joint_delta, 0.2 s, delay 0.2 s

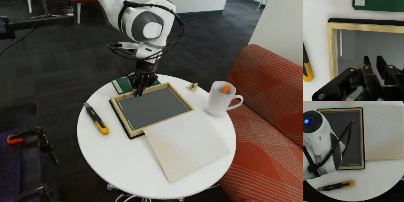R joints 7 38 7 -104 -5 128 100, 564 142 60, -25 -3 -97, 96 8 -25, 18. Camera 326 -390 551, 37 64 -67, 90 -43 9

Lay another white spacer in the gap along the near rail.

R542503502513500553546499
